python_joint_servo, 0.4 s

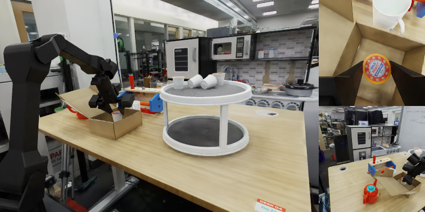R joints 19 111 87 -39 0 -1, 446 151 71, 44 15 -89, 33 -94 0, 45. Camera -94 -424 318, 80 52 -29, 52 -85 -7
arm.servo_j([0.326, 1.932, 1.518, -0.679, -0.003, -0.016])
arm.gripper.move(0.045)

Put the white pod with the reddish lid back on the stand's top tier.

arm.servo_j([0.326, 1.917, 1.603, -0.775, -0.003, -0.016])
arm.gripper.move(0.038)
